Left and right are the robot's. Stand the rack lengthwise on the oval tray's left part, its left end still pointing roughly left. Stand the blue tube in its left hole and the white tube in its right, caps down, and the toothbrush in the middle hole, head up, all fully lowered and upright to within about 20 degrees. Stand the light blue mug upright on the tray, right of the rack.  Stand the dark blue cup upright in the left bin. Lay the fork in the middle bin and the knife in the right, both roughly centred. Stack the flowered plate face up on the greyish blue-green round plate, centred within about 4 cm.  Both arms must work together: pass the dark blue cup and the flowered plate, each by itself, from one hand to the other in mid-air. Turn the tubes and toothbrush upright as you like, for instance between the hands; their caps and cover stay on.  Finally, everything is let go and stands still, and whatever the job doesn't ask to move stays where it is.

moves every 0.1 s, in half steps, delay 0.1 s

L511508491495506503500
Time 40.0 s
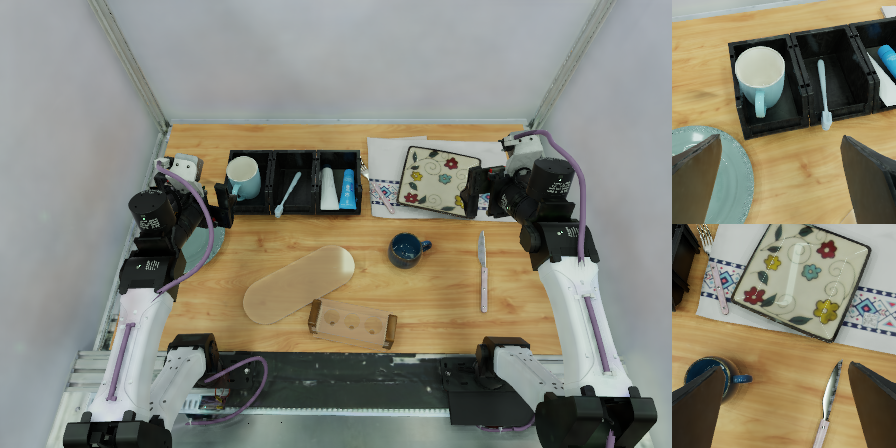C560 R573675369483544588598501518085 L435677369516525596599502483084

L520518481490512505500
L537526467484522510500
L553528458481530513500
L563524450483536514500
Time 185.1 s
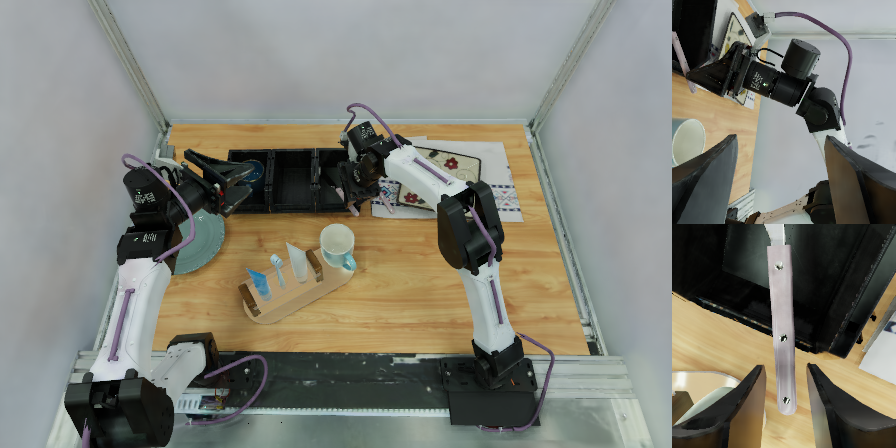C560 R507725394466589529591524535027 L456663369552529580529405515061

R521396519522504509500
R531390520530500503500
R540398519537494497500
R551430509541488483500
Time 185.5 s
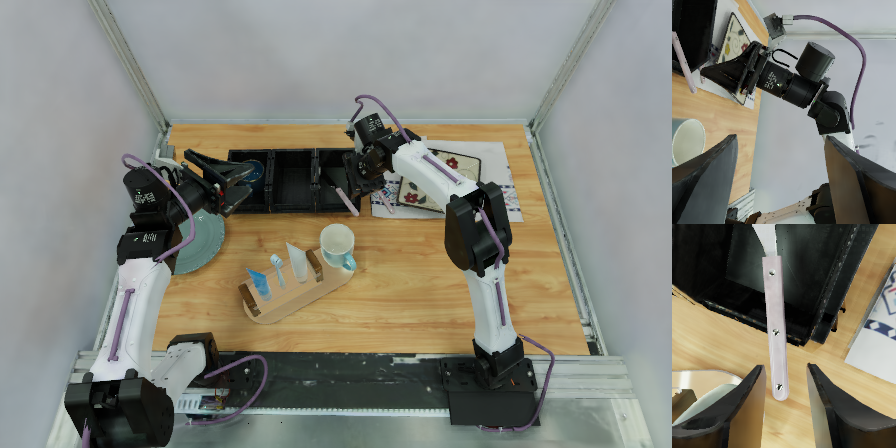C560 R510715397464585538591523535027 L456663369552529580529405515061

R565466501542484473500
R571490494543482463500
R572492497546480460500
R570484503548480458493
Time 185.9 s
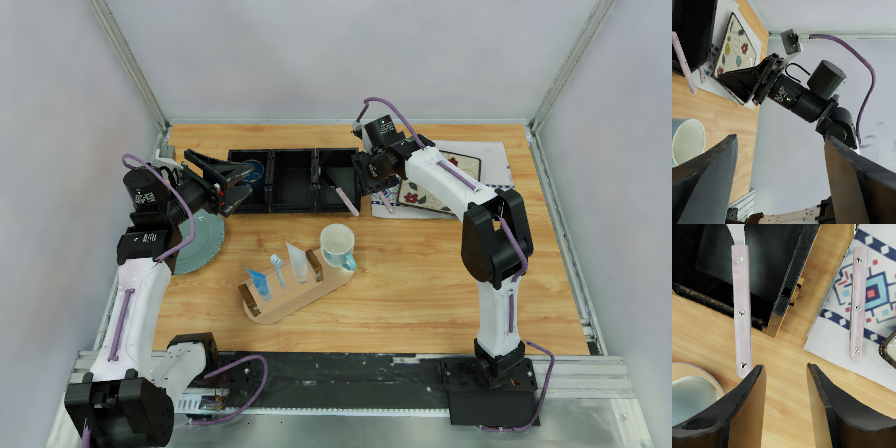C560 R520716395473584547590504544027 L456663369552529580529405515061

R567476506550480459493
R563474505553480458494
R558478501551480457500
R553478497551480457500
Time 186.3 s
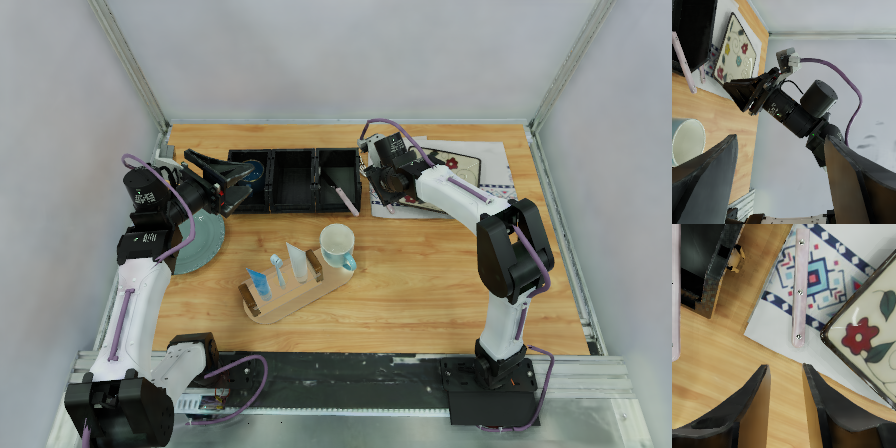C560 R532718393485579560584478550021 L456663369552529580529405515061

R549476498551482457500
R549474498551482455500
R548472500551484455500
R546472499549484454500
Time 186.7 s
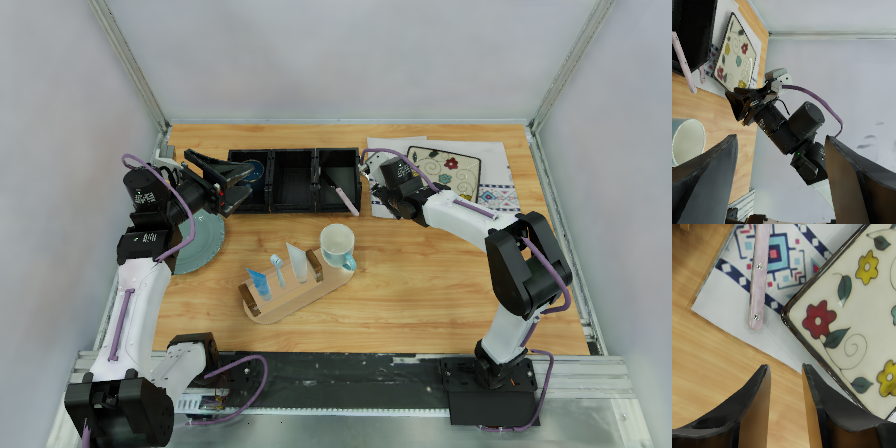C560 R540721391494570572572453552021 L456663369552529580529405515061

R544470499549484454500
R542468498549486454500
R543466496549486454500
R540466493548486454500
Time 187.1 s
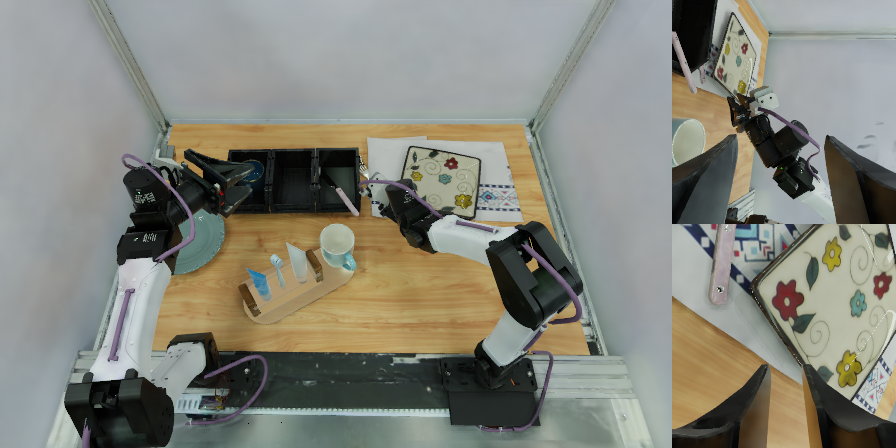C560 R547723389501559581556433549021 L456663369552529580529405515061

R540468491545488455500
R534468492539488460500
R530470490535490462500
R526474491529492467500
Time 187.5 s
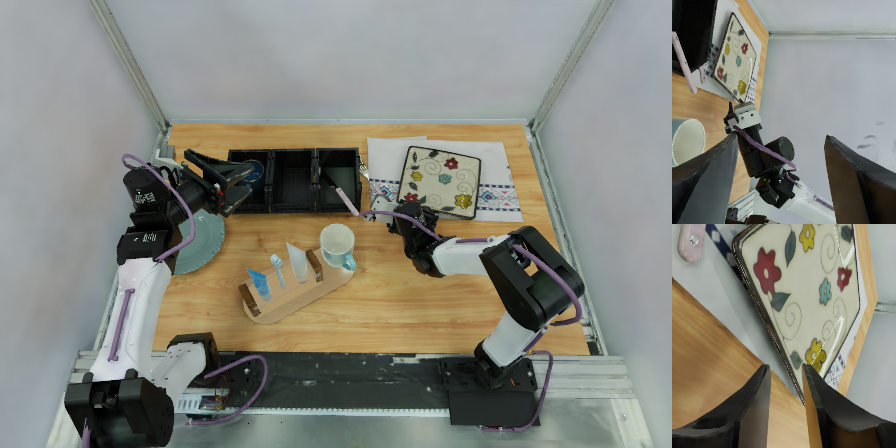C560 R555724386506545589535415540021 L456663369552529580529405515061

R522482488524492470500
R521490487516494474500
R519496485513494477500
R517496486511496478500
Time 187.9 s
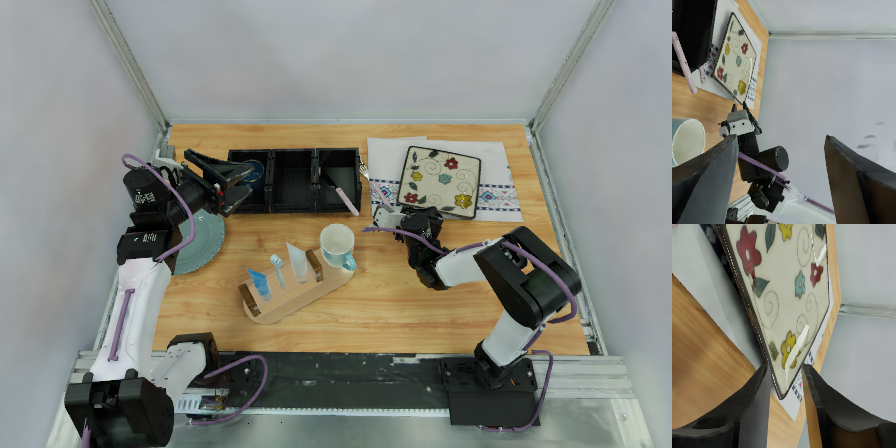C560 R558723385507537593522409535021 L456663369552529580529405515061

R517498486510496480500
R519500487508498481500
R519500485508498481500
R517498486506500487500
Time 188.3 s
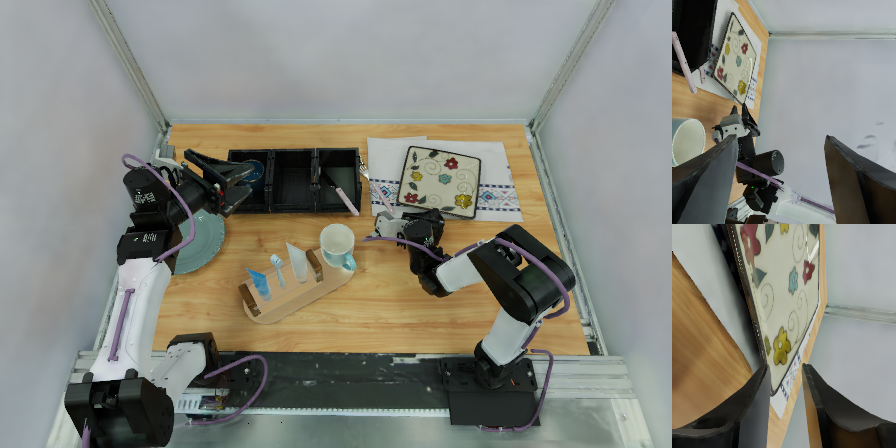C560 R559724384507534594513407533021 L456663369552529580529405515061

R517500486504500489500
R519502485504502489500
R519504485501502490500
R517504486500502492500
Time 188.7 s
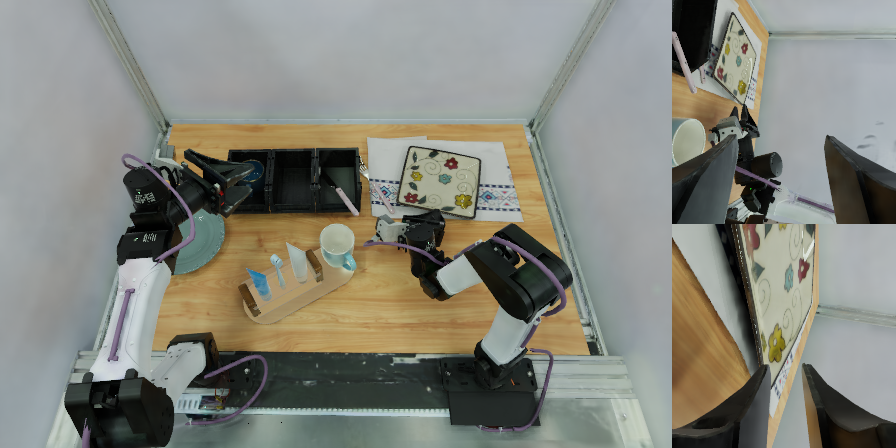C560 R560724384507533594509406532021 L456663369552529580529405515061

R512502487502502494500
R512500489
R512500489
R512502489
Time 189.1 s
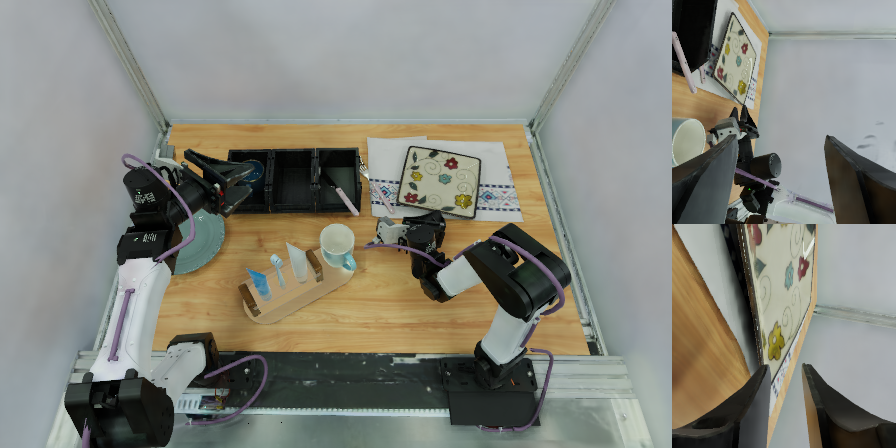C560 R561724383508533594507406532021 L456663369552529580529405515061

R509502490
R506500494
hold
hold
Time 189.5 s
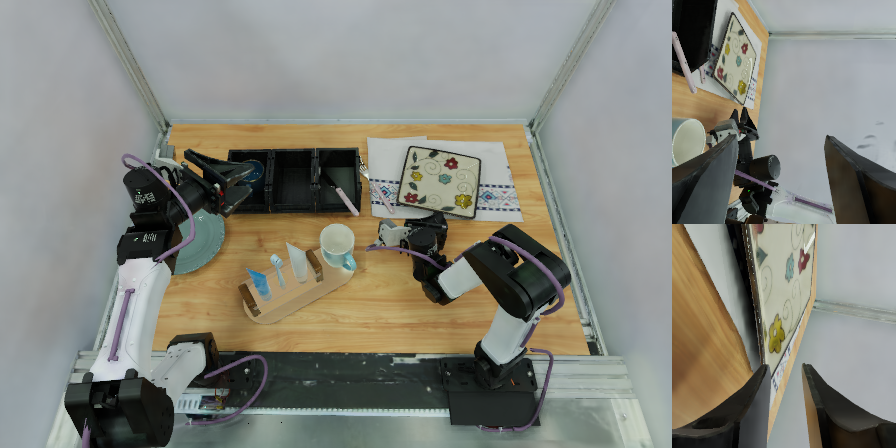C560 R562724382509532594506405532021 L456663369552529580529405515061

hold
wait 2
R501514504496500499500
R501526509493502496500
R504540520489504495500
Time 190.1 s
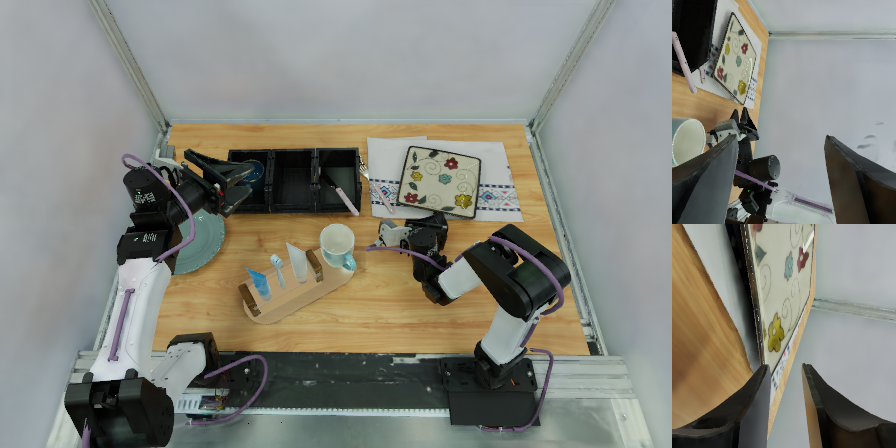C560 R562726382510533594506406533021 L456663369552529580529405515061

R505542533489506495500
R504526547496508499500
R501514551500508500500
R502508549502508501500
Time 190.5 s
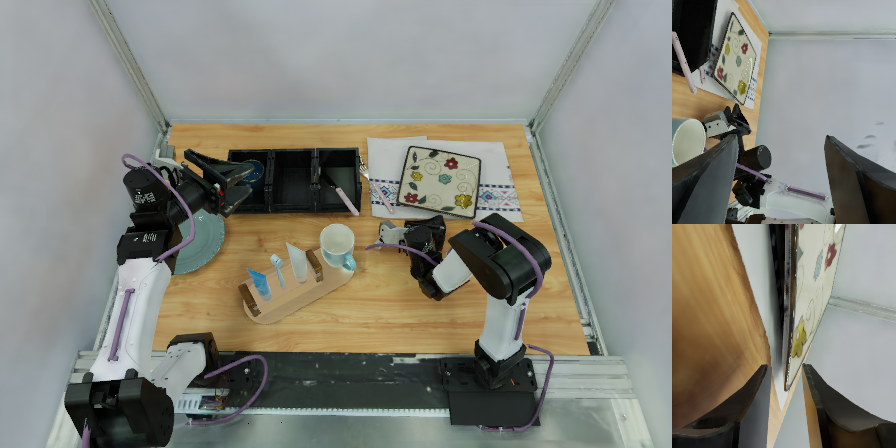C560 R564733386515538591504408538021 L456663369552529580529405515061

R502504547502508501500
R504502543503506503500
R503502539504506501500
R502504534
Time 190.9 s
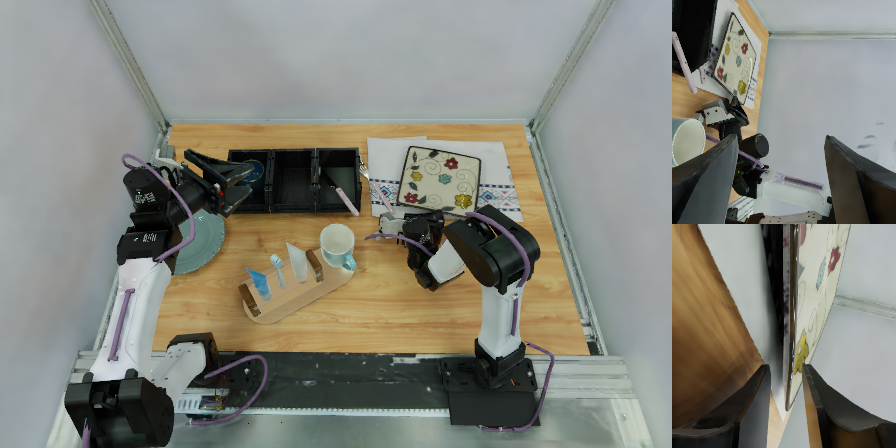C560 R566735391518538591505407537021 L456663369552529580529405515061

R498502533502504501500
R498496533503504503500
R499492531505504504500
R499496529
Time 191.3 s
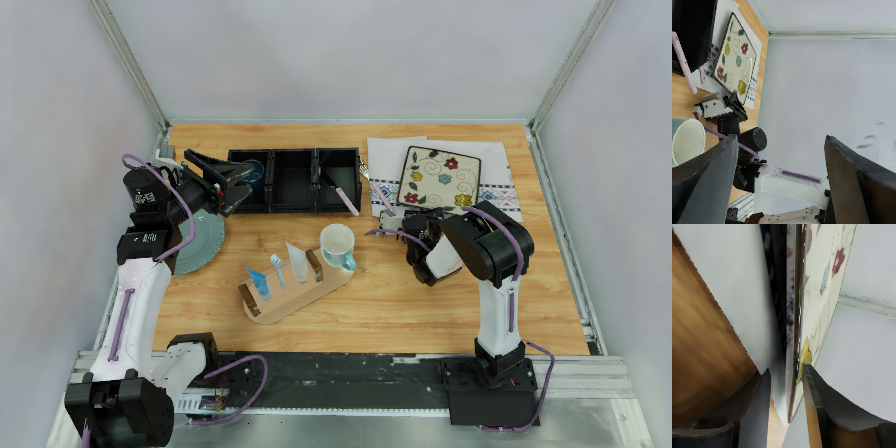C560 R566736394520537591506407537021 L456663369552529580529405515061

R501500525
R500500527501504502500
R498498529
R497496524
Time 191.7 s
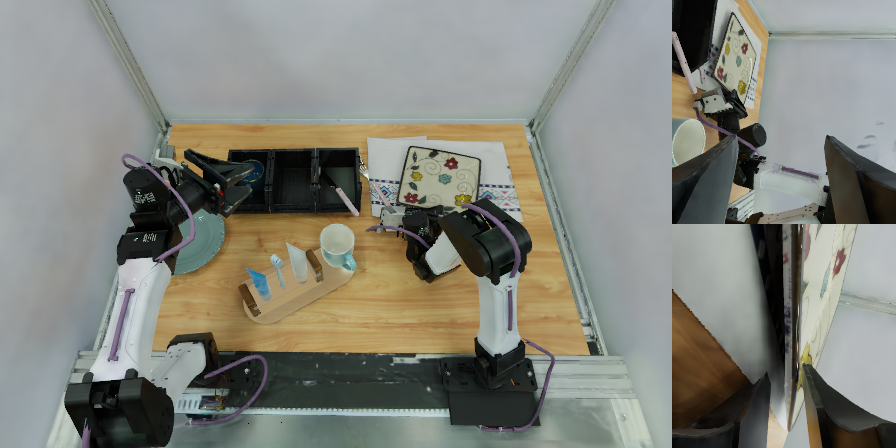C560 R567736396521537591507407536021 L456663369552529580529405515061

R497498516
R496500511500502500479
R496500511500500500479
R496498511499500502488
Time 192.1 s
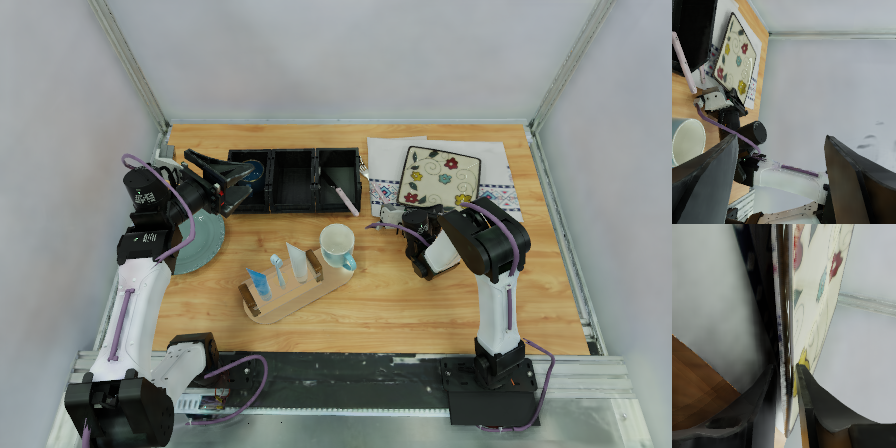C560 R567736397522536591507407536009 L456663369552529580529405515061

R496500511499500502492
R497500510499500502492
R495500509499500502492
R496500505
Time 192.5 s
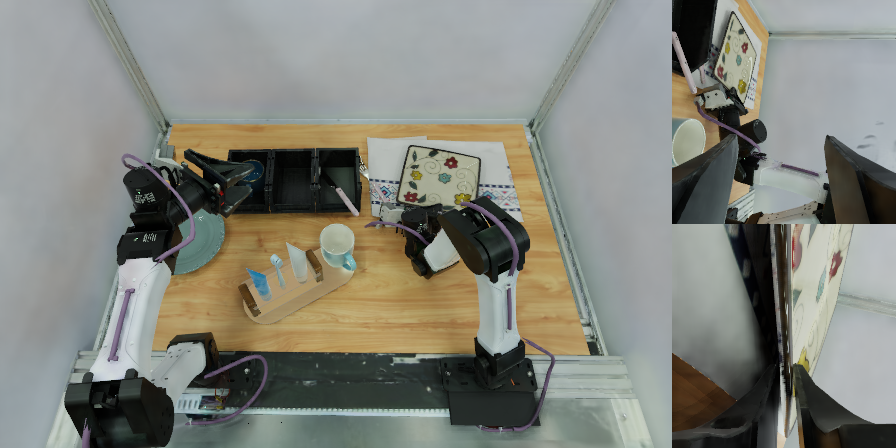C560 R567736398522536591507407536009 L456663369552529580529405515061

hold
hold
hold
hold
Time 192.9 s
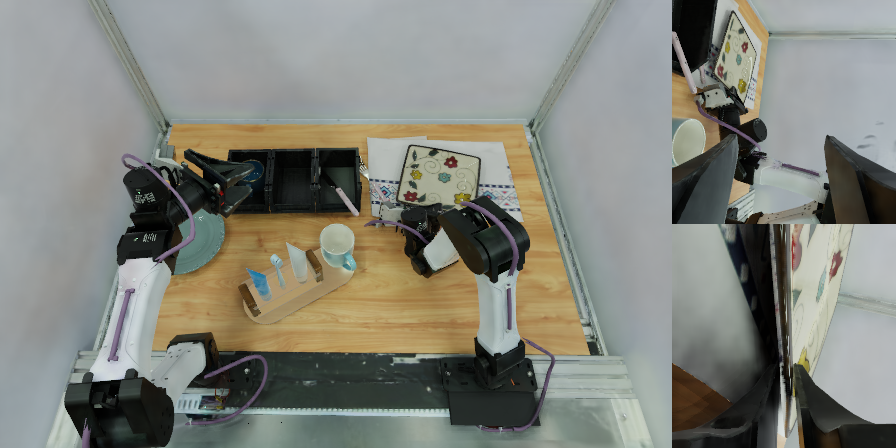C560 R567736398522537590508407536009 L456663369552529580529405515061

R498482501506498502492
R498464499509498505492
R498442499515498507492
R498420499520498510492
R498394499526500512492
R500370500533502514492
R496360501536502513492
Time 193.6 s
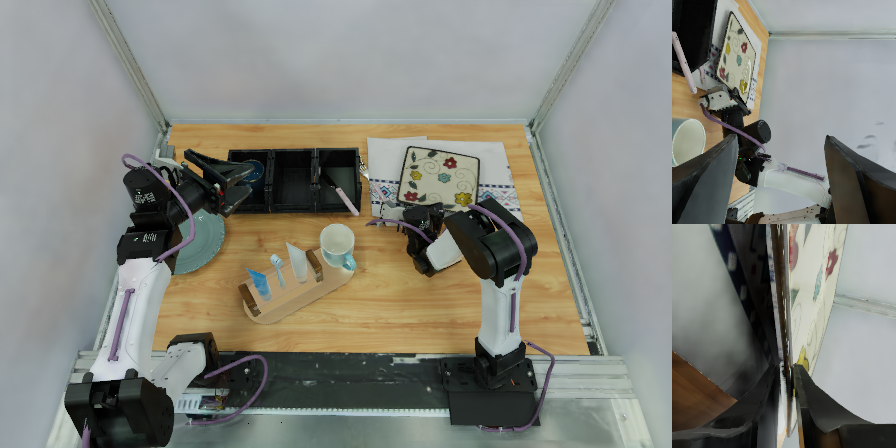C560 R567732397520537591509407536009 L456663369552529580529405515061

R494358500534502512492
R472348502533500510492
R451336502531498507492
R452354506531498507492
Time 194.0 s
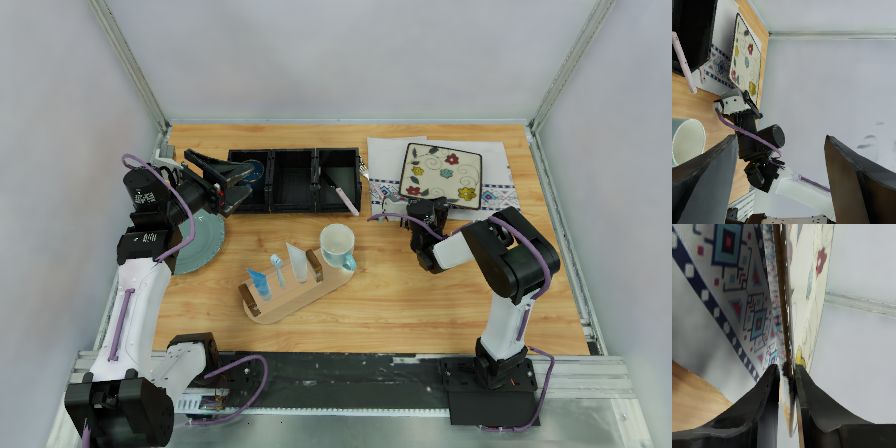C560 R565723395518538591508408538009 L456663369552529580529405515061

R436344512535494509492
R459362517536500511492
R452346514536498511492
R464354516538500514492
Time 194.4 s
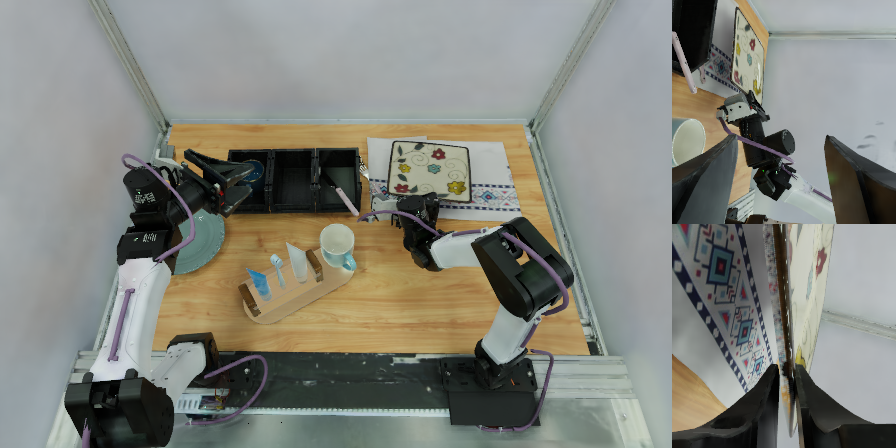C560 R558718394513540591504408540009 L456663369552529580529405515061

R447334515540494514492
R459346517541498515492
R469360518541500515492
R455348516541494515492
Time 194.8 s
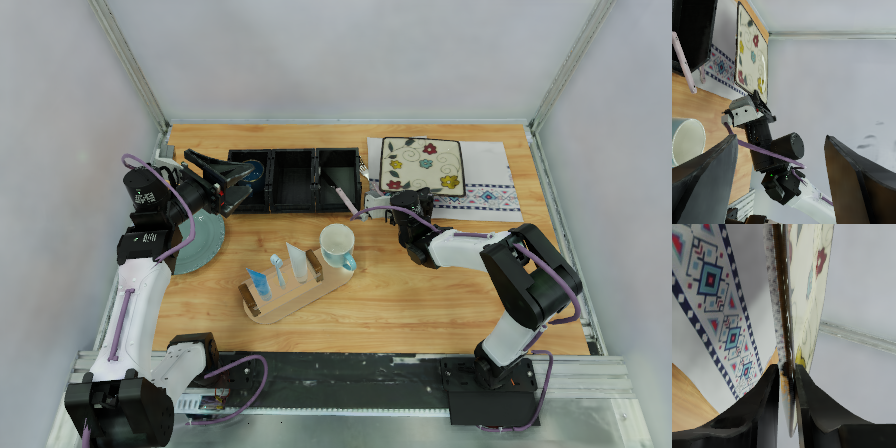C560 R552711394508539592502408539009 L456663369552529580529405515061

R466358517540496514492
R468360515539496516492
R451340516542488519492
R461348517542492519492
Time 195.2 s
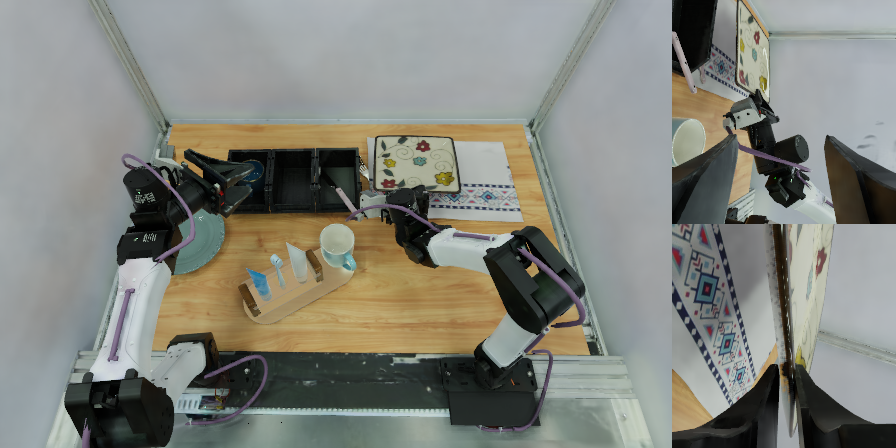C560 R549709394505541591500409541009 L456663369552529580529405515061

R466356517541494517492
R450342514542486519492
R458350514540490519492
R464354514540492519492
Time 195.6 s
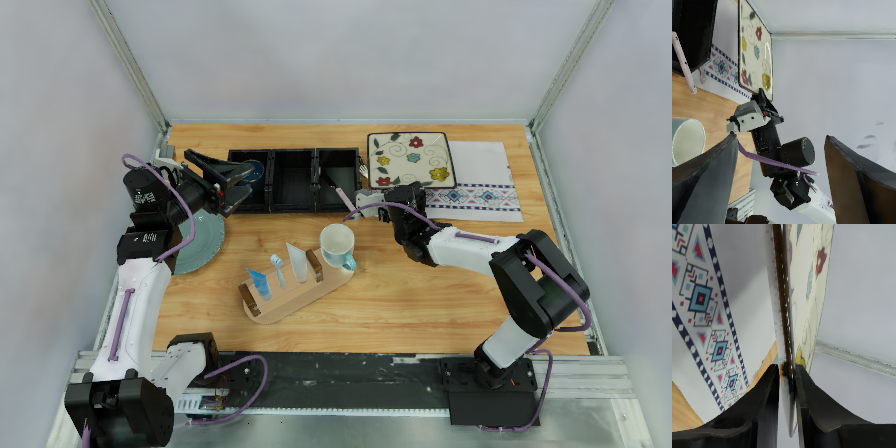C560 R545706394499541591497409541009 L456663369552529580529405515061

R474358517544496522492
R464350514544490522492
R469354513542492519492
R471354514542494521492
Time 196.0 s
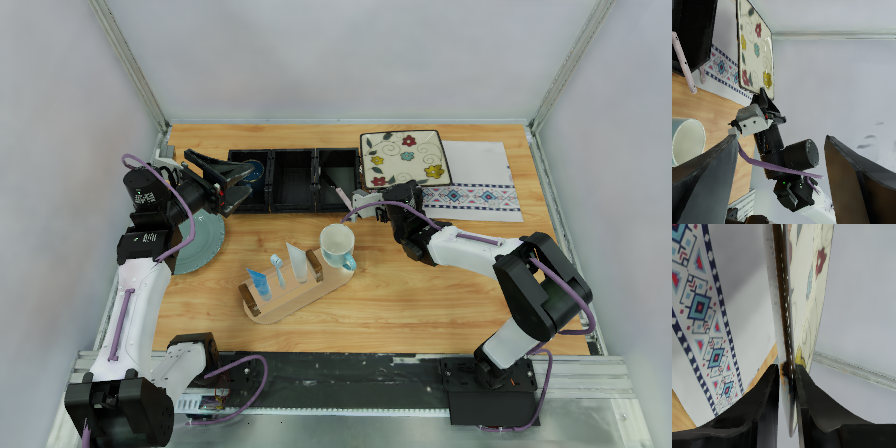C560 R543704394495542591495409542009 L456663369552529580529405515061

R474356515544496522492
R462344514545490522492
R465346512545490522492
R467348513545492522492
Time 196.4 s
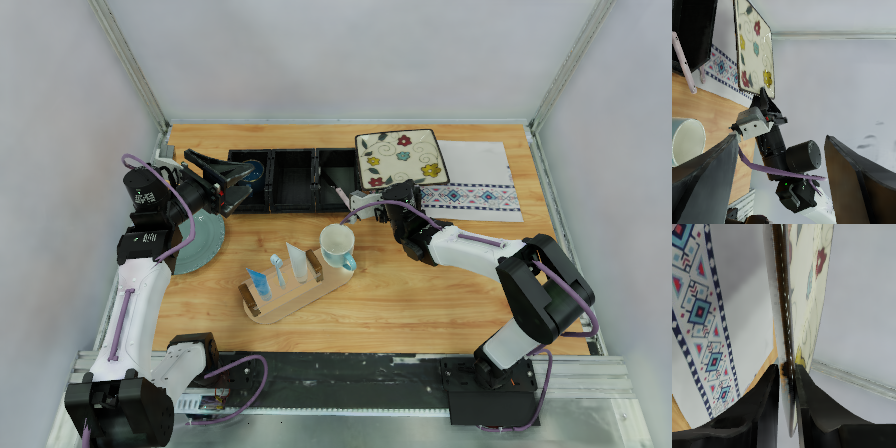C560 R541703393492542590493409542009 L456663369552529580529405515061

R473350515545496524492
R478354516545500524492
R482356518545500524492
R482356518545500524492
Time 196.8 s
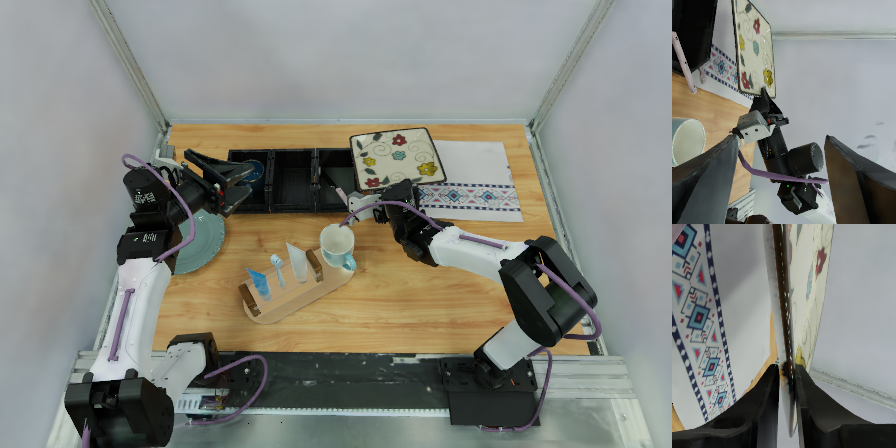C560 R539702393489542590492409541009 L456663369552529580529405515061

R465350512543490524492
R451360508539480522492
R439386502532470518492
R432420498523462513492
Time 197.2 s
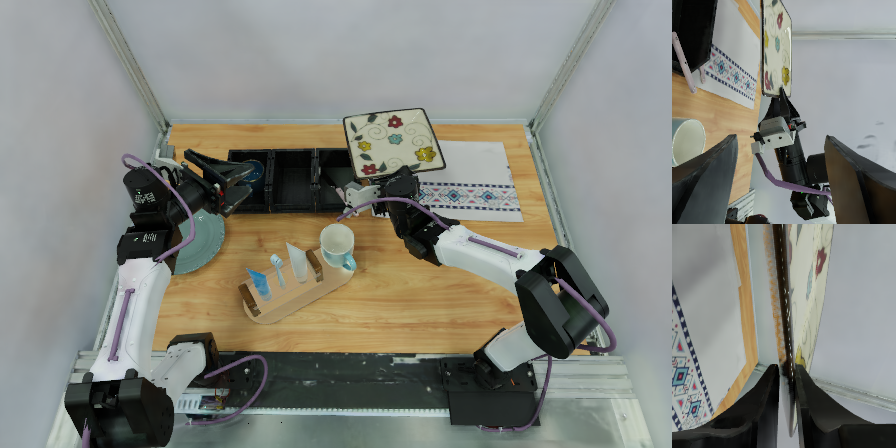C560 R536688394483532593495405531009 L456663369552529580529405515061

R426444494515460511492
R421450492514458510492
R419446490514458510492
R419440490515460511492
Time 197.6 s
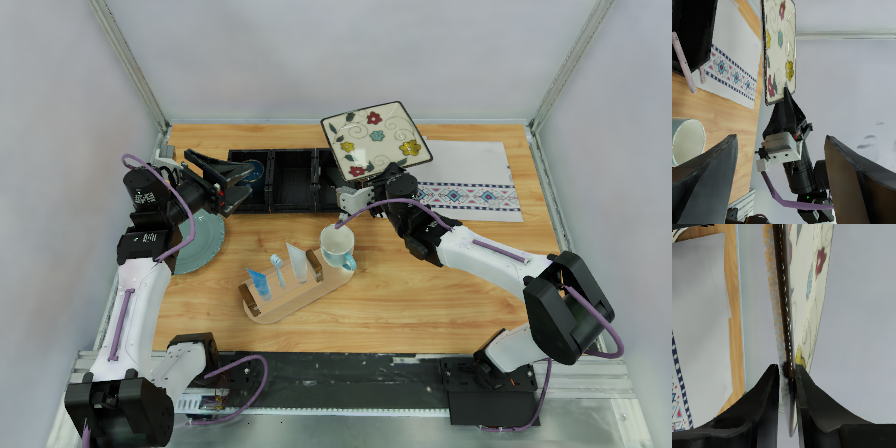C560 R526686392466532589489405530009 L456663369552529580529405515061

R421436491517462514492
R421434491519464514492
R422436489518464516492
R420438488517466514492
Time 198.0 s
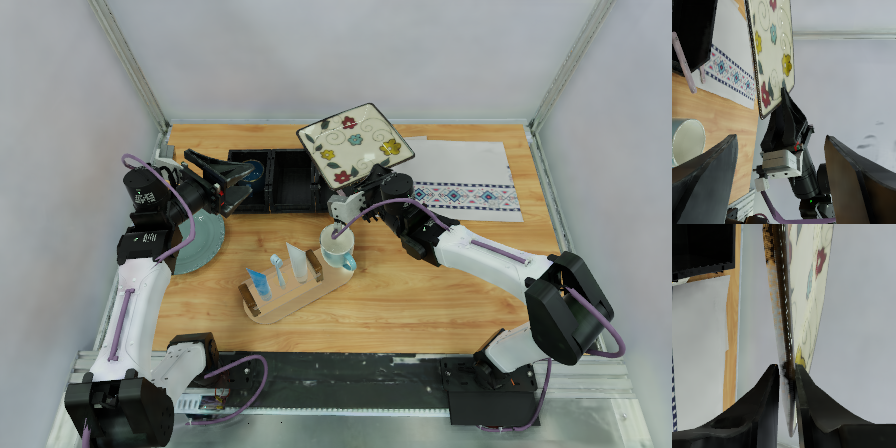C560 R519684390455533583484406529009 L456663369552529580529405515061

R419442490516468515492
R421446491514470515492
R426452494514474515492
R432460498513476512492
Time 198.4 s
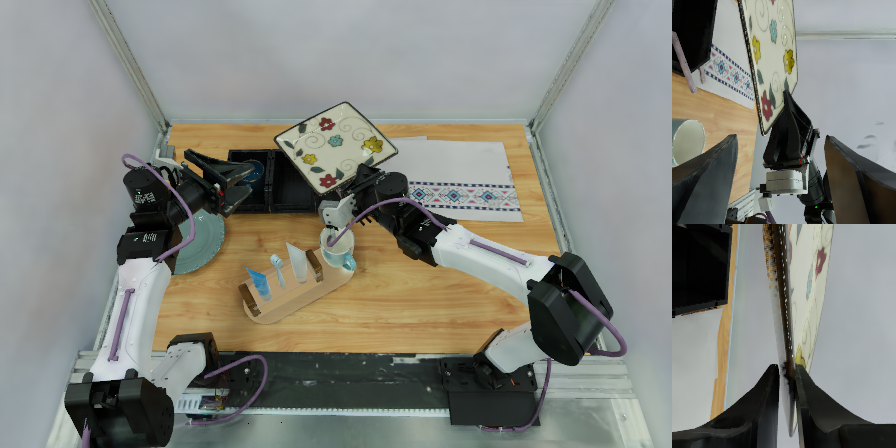C560 R509679387443531576482405525009 L456663369552529580529405515061

R437470502511480512492
R441476503511480512492
R447478503509482511492
R449476501511484512492
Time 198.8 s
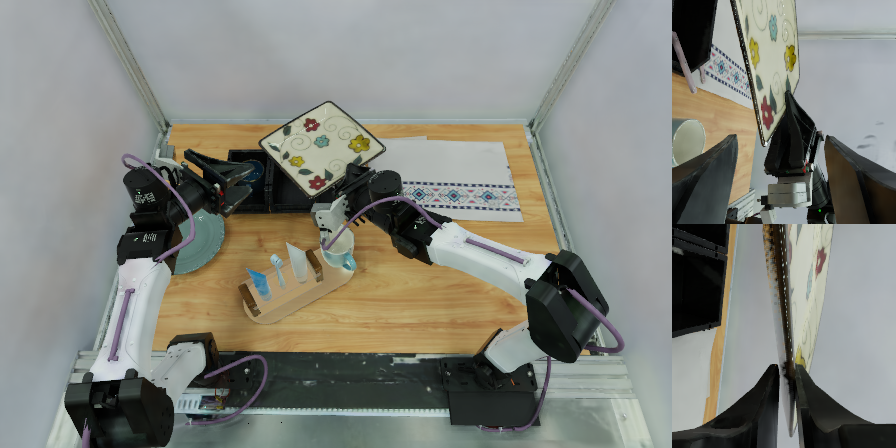C560 R504679386439531572480405524009 L456663369552529580529405515061

R451472504510486514492
R453468504512486514492
R455468505512486514492
R456470506512486514492
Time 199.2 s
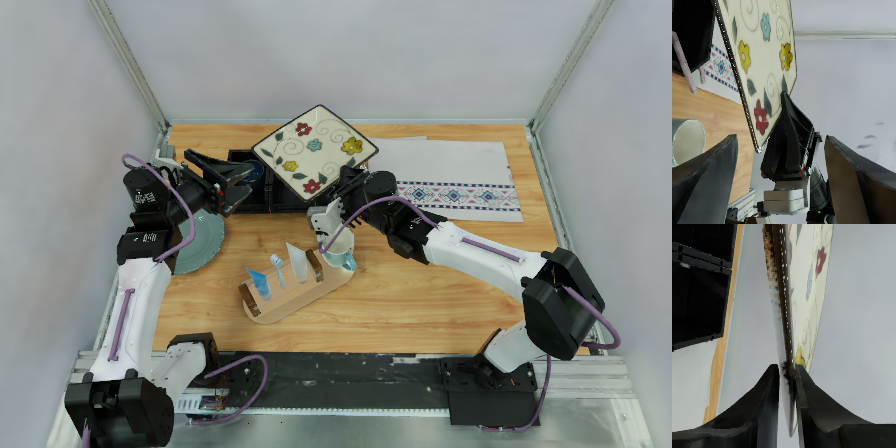C560 R501679385436532570478405523009 L456663369552529580529405515061

R456470506512488514492
R456470506510488514492
R460470507510488514492
R466470508512490516492
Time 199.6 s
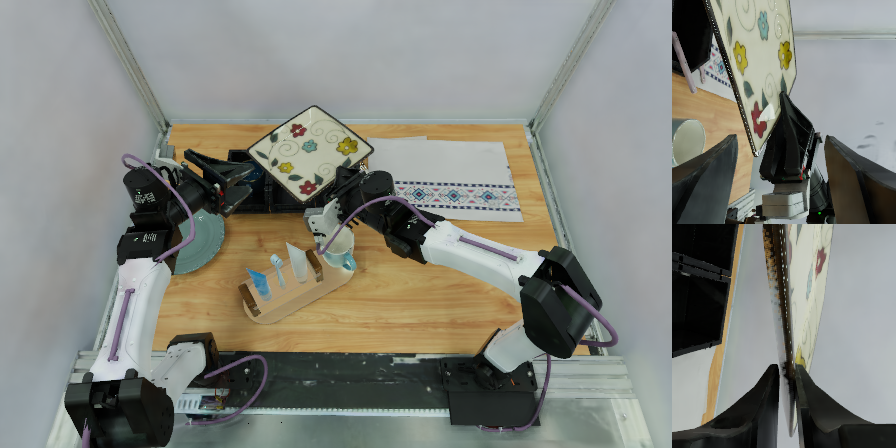C560 R498679384435532568477405523009 L456663369552529580529405515061

R470470510512492516492
R472472510512492516492
R472472510512492516492
R472472510512492516492
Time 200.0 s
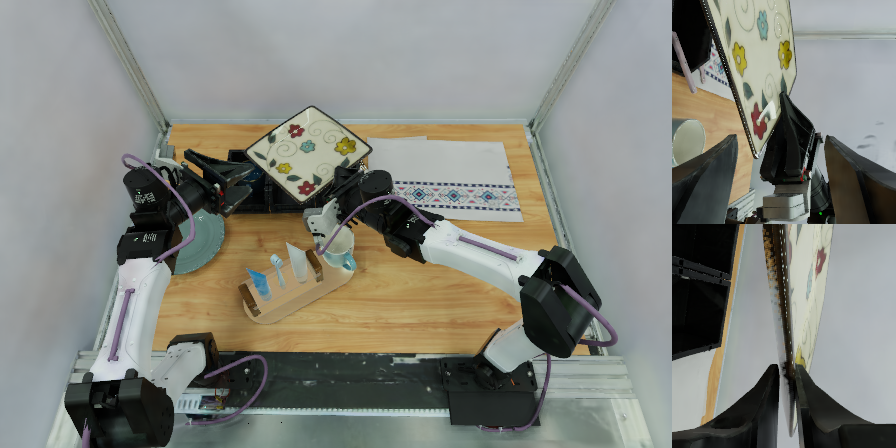C560 R498679384434533568477405523009 L456663369552529580529405515061

R474470511512494516492
R479460508514496517492
R485452508516498517492
R489446507516500517492
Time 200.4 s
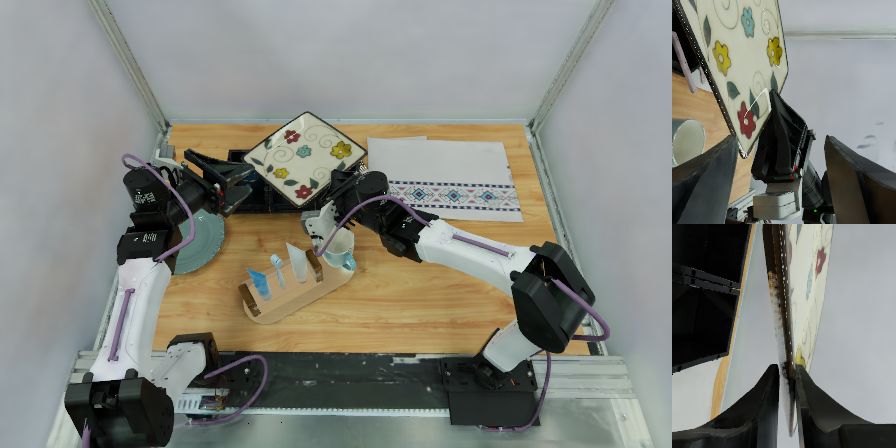C560 R496681384432533566477406523009 L456663369552529580529405515061

R491452508514500515492
R496462505511500512492
R497472503508500509492
R499482502505500506492
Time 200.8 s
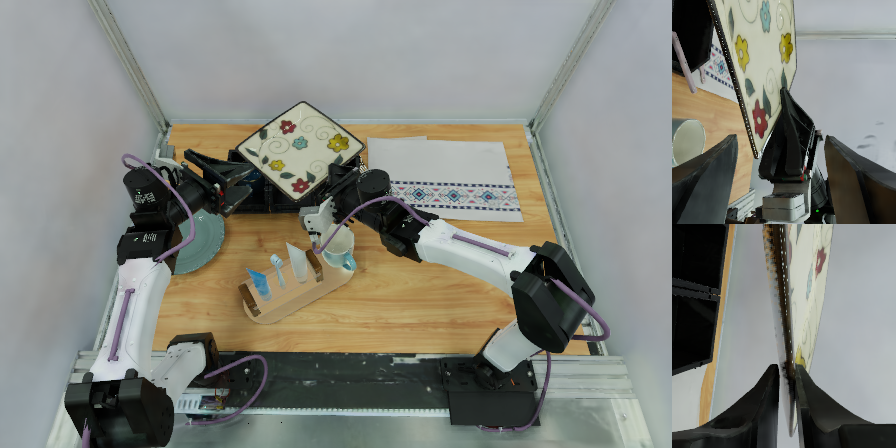C560 R495677385431527567481404519009 L456663369552529580529405515061

R502486501
R502488501
R502488501
R502488501 L498512506496500499500
R502488501 L497522510494500498500
R502488501 L499540518486502498500
R502488501 L499552523482502497500
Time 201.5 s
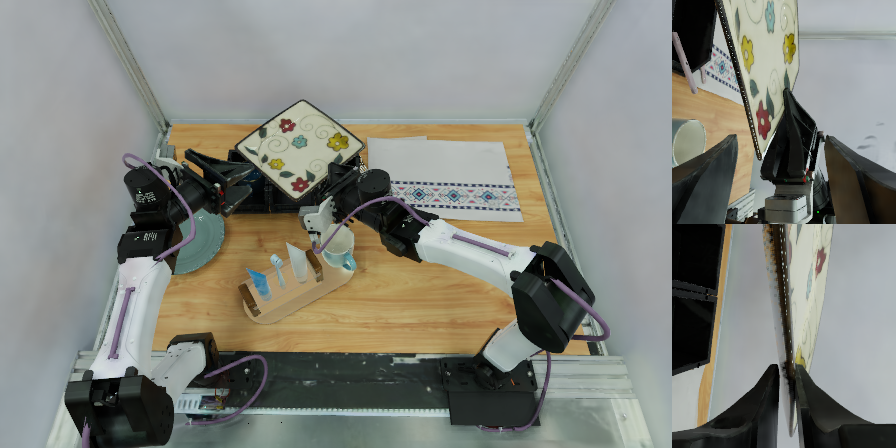C560 R495677385431526567481404519009 L456665371552530580529406517061

R502488501 L506554527480506496500
R502488501 L514548529480508496500
R502488501 L523534526484512497500
R502488501 L528518525489512496500
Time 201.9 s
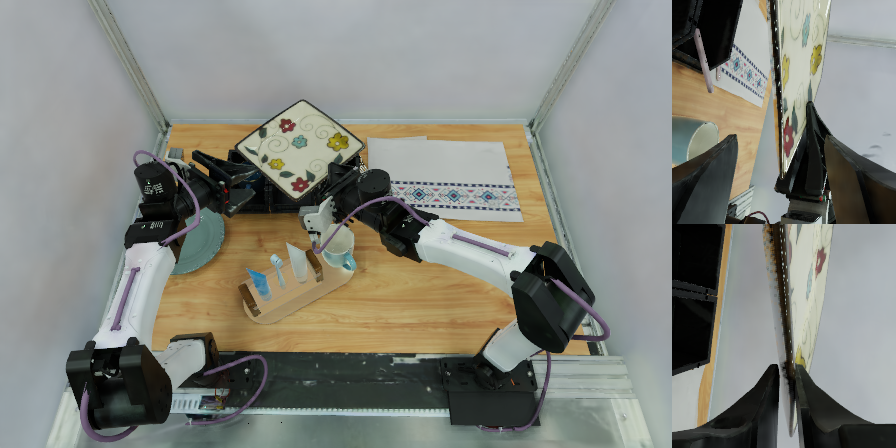C560 R495677385431526567481404519009 L456675376553539575528408529061

R502488501 L533498521494514498500
R502490501 L533484521501514498500
R501490502 L528482519501512498500
R499492502 L526488516501512498500
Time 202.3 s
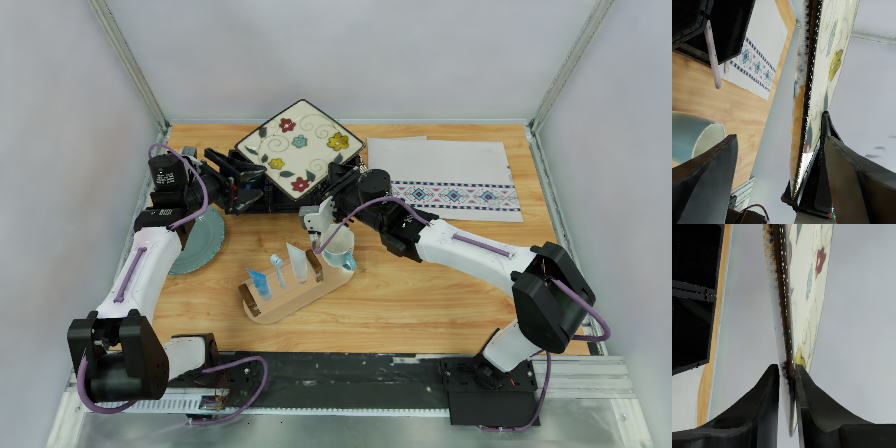C560 R495676385430526567482403518009 L460677379556543570529410532061

R499494502 L523488513501510498500
R499494502 L523486513501510498500
R499494502 L522482511502510499500
R499494502 L519480512502510499500
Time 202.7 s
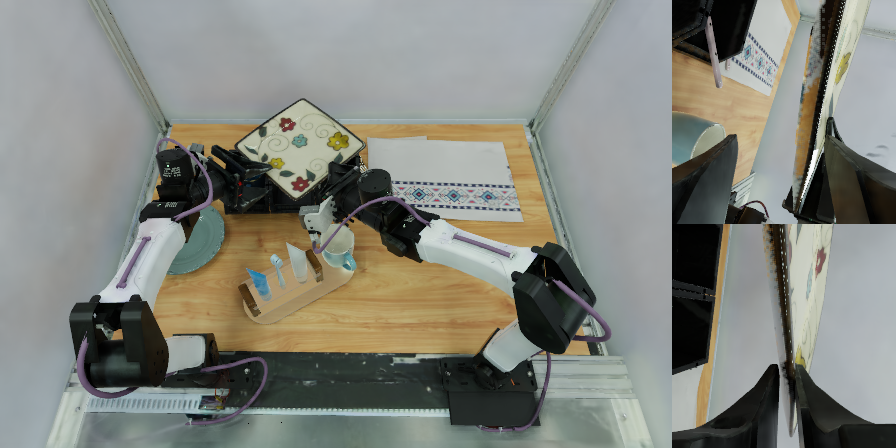C560 R495676385430526567482403518009 L462679381558545568529411534061

R499494502 L520484510502510499500
R499494502 L520486508502510499500
R499494502 L521488506502510499500
R498494501 L520486508502510499500
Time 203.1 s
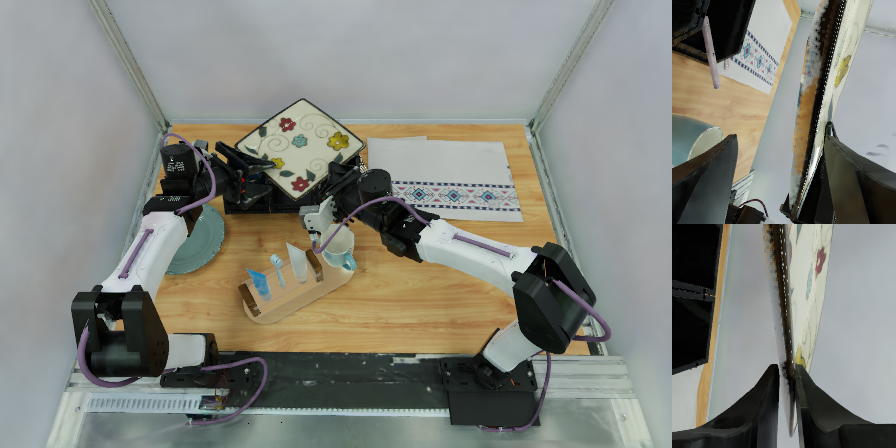C560 R495676385430526567482403518009 L463680383560546566530411534061

R498494501 L517482507504508499500
R498494501 L513480504505506497500
R499494502 L513480500505506497460
R499494502 L511478499505506497460
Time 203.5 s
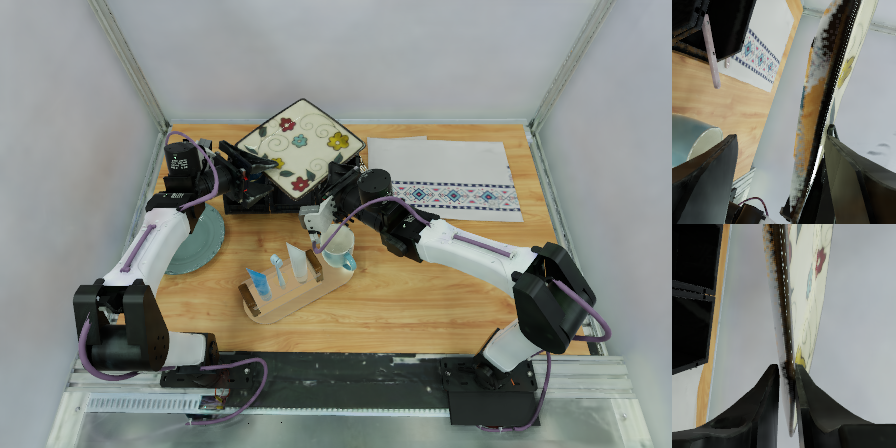C560 R495676385430526567482403518009 L464680383560546565530411534050

R498494501 L511480499504506499460
R498492501 L509486499502504499476
R499492502 L507488498500504500481
R501492502 L506498495498504499490
